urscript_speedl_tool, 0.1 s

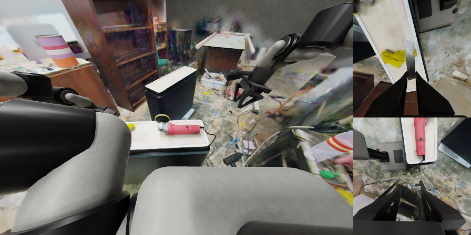R 253 240 324, -22 98 -4, 8 6 100, 45. L -329 368 292, 12 99 -2, -23 1 -97, 18. Base. Camera 1202, 1 71 70, 100 -1 0

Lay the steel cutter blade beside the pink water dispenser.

speedl(in_tool([0.089, 0.009, -0.022, 0.07, 0.88, -0.11]), a=5) # right
rq_move(131) # right
speedl(in_tool([0.230, -0.075, -0.119, 0.16, 0.38, -0.60]), a=5) # left
rq_move(224) # left
set_base([0.000, 0.000, 0.00])
